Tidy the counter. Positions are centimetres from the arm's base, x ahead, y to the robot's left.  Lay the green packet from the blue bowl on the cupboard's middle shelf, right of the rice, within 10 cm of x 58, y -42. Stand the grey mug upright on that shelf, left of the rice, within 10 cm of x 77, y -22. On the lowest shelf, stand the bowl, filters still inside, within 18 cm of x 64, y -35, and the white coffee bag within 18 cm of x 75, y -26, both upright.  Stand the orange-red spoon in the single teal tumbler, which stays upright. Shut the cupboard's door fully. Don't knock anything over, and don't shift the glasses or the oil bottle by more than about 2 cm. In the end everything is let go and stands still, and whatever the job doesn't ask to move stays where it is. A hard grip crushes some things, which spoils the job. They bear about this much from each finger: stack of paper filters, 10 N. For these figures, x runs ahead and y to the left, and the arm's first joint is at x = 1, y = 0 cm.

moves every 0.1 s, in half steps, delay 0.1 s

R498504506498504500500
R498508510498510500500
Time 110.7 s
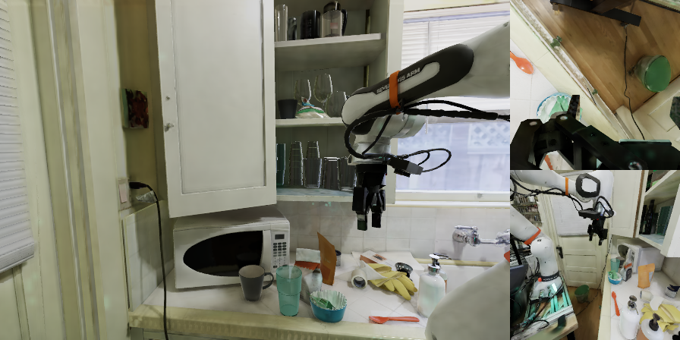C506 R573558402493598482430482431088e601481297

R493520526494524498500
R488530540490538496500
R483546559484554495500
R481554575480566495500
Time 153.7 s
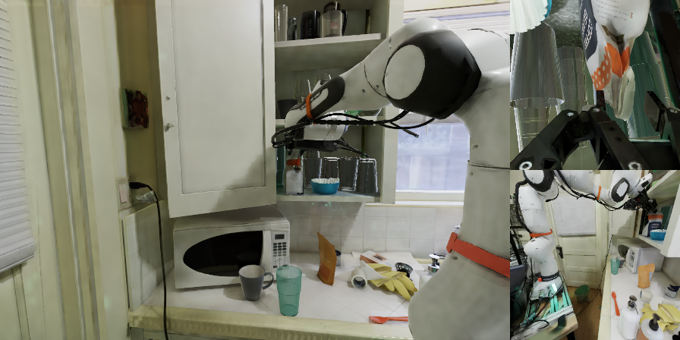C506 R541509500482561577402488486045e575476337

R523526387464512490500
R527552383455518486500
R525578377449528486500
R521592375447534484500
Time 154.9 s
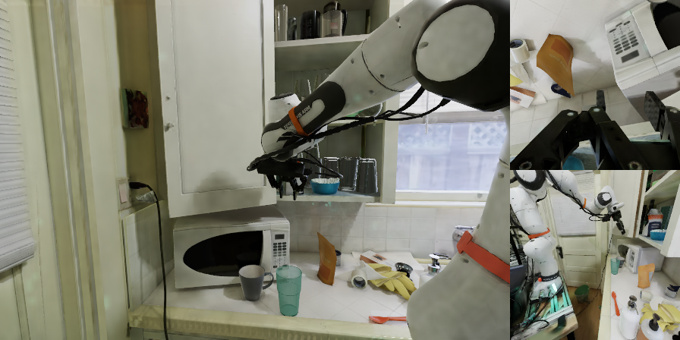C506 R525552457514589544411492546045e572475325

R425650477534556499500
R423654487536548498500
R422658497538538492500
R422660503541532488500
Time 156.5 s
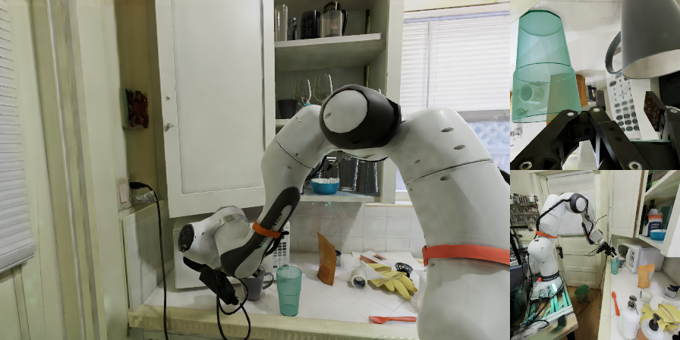C506 R500607451549557566429483568045e551494365

R489498514510500500500
R494500508506500500500
R496502504
hold
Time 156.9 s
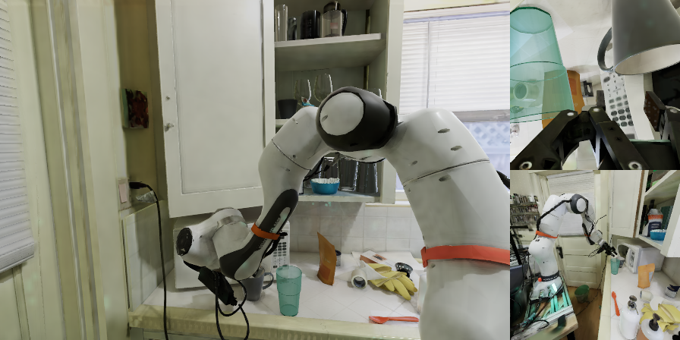C506 R499607452549555568429481567045e550494365

hold
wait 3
R506510506
R511520515
R519538527
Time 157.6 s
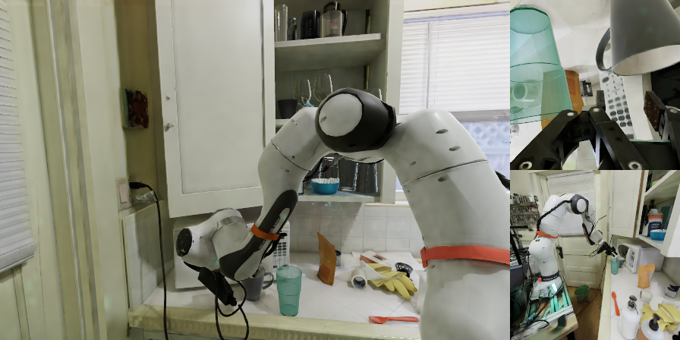C506 R500607453549555568429480567045e549495366

R525554535
R524566539
R520570539
R515562533498498506500
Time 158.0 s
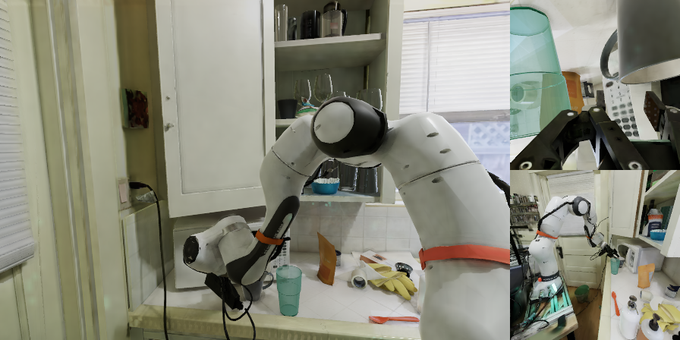C506 R504614458550553568429481567045e549498369

R509550526496498506500
R501532516496498506500
R496518510496498506500
R494510506498498506460
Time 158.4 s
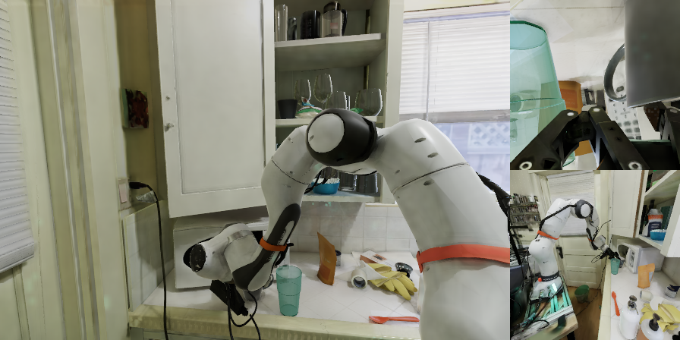C506 R506620461550553568429481567045e548501372

R494508504498498506460
R498506502498500504460
R500504500498500502469
R500502498498500502479
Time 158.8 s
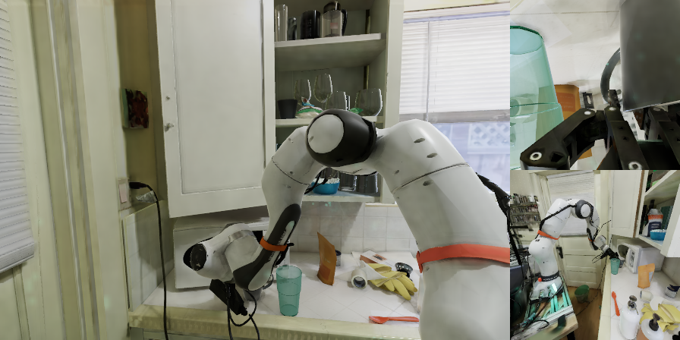C506 R505620462549555568429480567010e548502373

R498500496498500500490
R498486496498500500492
R498472496498500500492
R500442490498500500492
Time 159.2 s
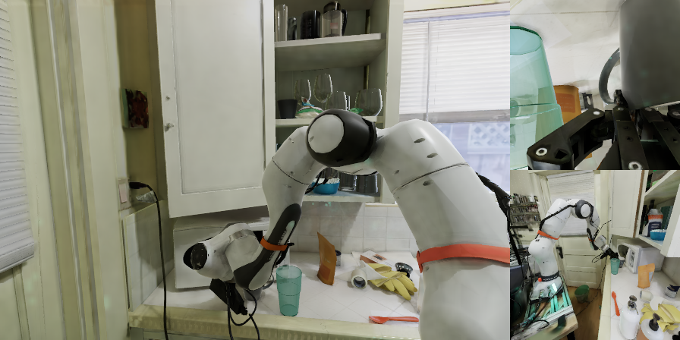C506 R505620462548555568429480567008e549501372

R501412484
R507364470
R512326456
R527296441
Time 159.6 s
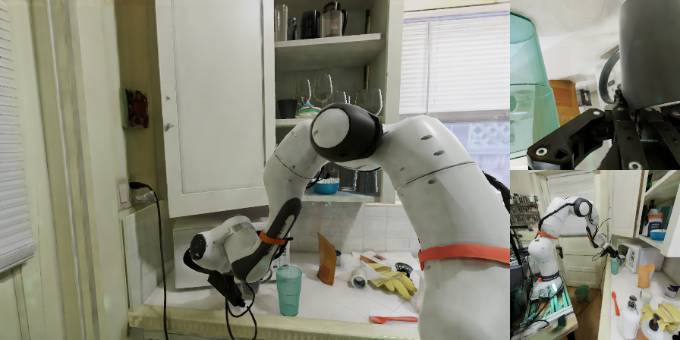C506 R503607461548556568429479567008e552494365

R543282432500498496492
R571284427500494494492
R595292428500490494492
R623306433500486494492
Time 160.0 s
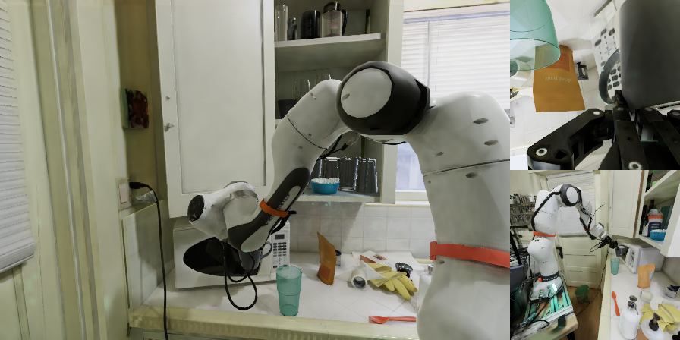C506 R506581457546556569428478566008e559484349

R641314438500484494492
R646316446500482496492
R644316450500482496492
R626310459502480498492
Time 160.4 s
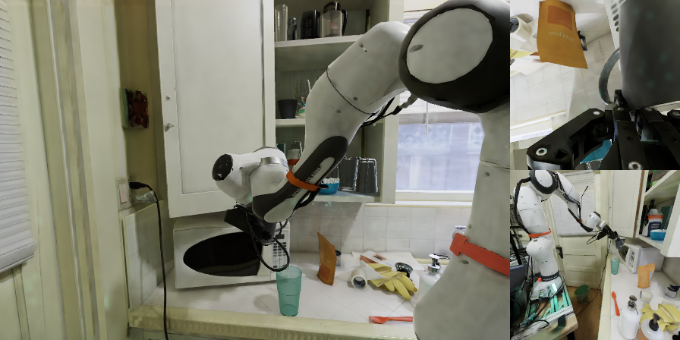C506 R523556454540556573422479559008e570476325

R610308467502476498492
R587306480502474498492
R570308491502472498492
R550310500500472500492
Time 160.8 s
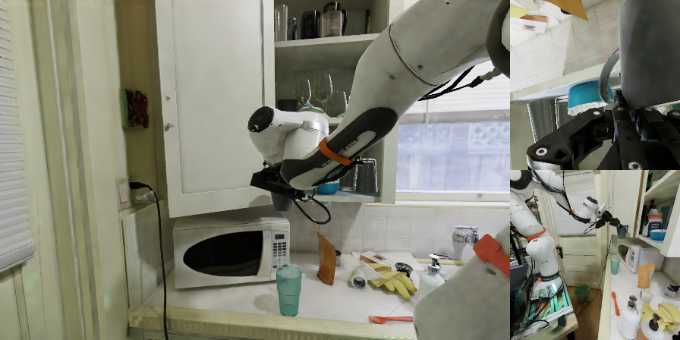C506 R537527454532553578415479549008e579476306

R534308511500470500492
R523304523500468502492
R517302531500468502492
R515302535500468502492
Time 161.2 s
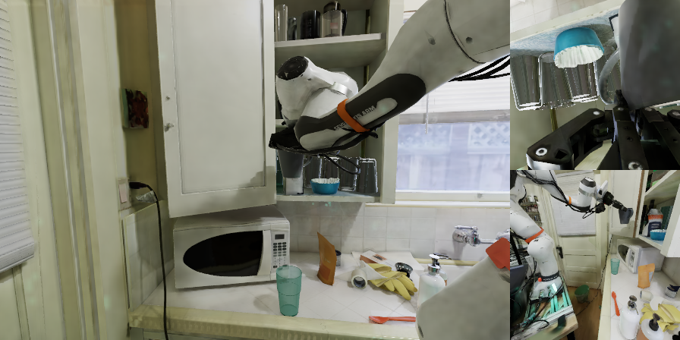C506 R543499457521552583409479536008e586477301

R512302539500468502492
R510302542500468500492
R508304546500468500492
R506316548498470500492
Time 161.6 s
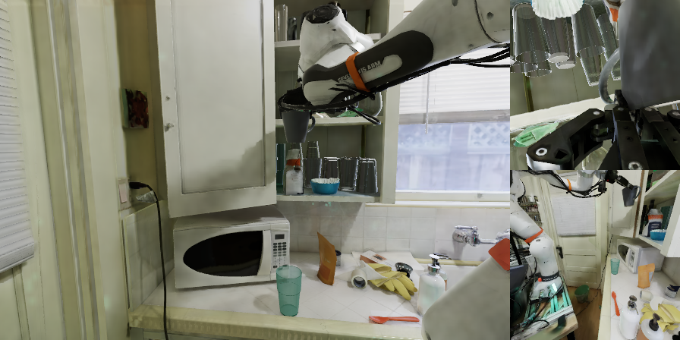C506 R548470462508549587405477521008e590477305

R504326548496470500492
R498350542496474500492
R494368538496476500492
R489402530496482500492
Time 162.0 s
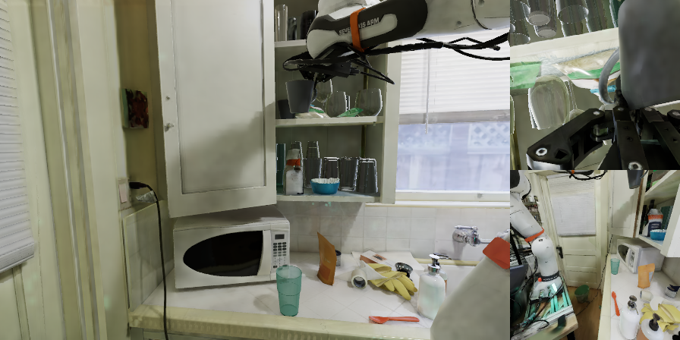C506 R551446468497548587403477509008e589475314

R485426523496486500492
R483454515496490500492
R484472507496492500492
R486482503496492502492
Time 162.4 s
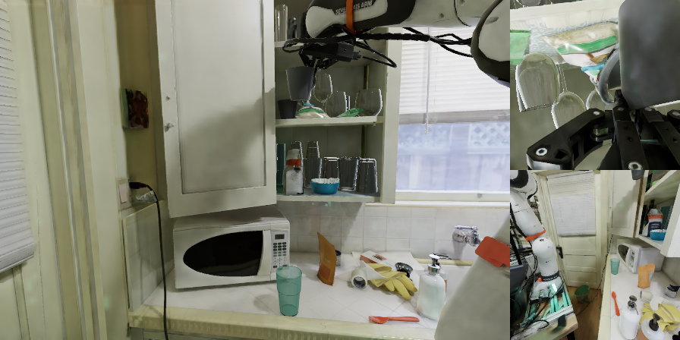C506 R551440471495548587403478506008e587475319

R488488497496494502492
R490488496496494502492
R490488494496494502492
R492490496498494502492
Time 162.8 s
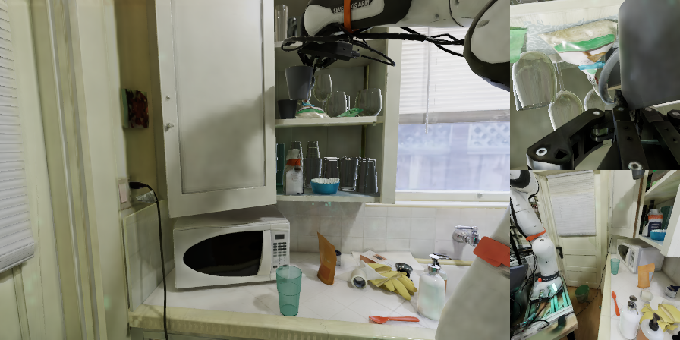C506 R550439471494549587402478505008e587475321

R496492498
hold
hold
hold
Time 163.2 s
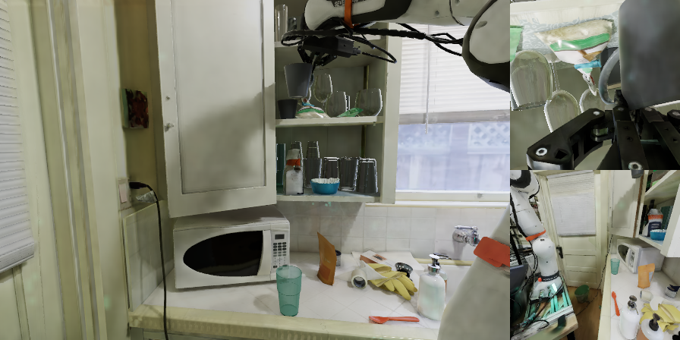C506 R550438470492549587403478503008e587475322

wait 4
R501500512
R501500524
R500500558
R496500590
R495496620
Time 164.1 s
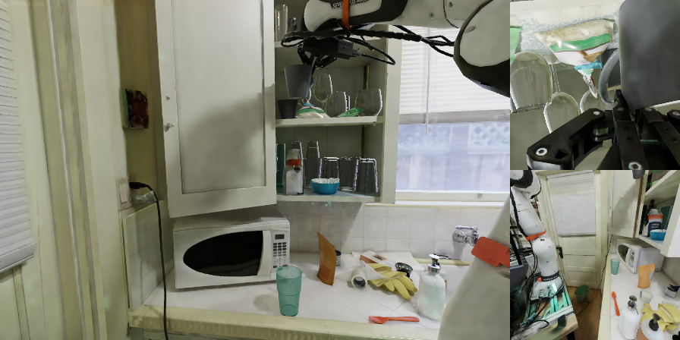C506 R550440477491551586403477503008e583475328

R492492642
R486492646504504498492
R480494643506504496492
R469504623506506496492
